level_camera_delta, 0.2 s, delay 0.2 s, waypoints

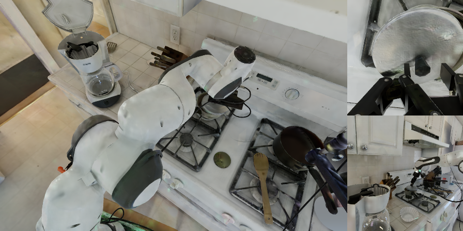R 215 655 537, 0 96 29, -97 -7 24, 48. Camera 779, 0 83 55, 100 0 0

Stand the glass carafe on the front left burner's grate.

R462468502499500501500
